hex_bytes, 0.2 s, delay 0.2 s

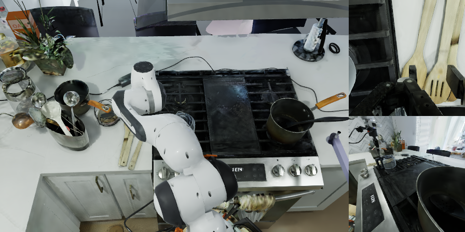R -141 1046 722, -9 100 1, -99 -9 5, 37. Camera 1206, 0 81 59, 100 0 0

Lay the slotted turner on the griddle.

80B86F9097DE7F08358DA
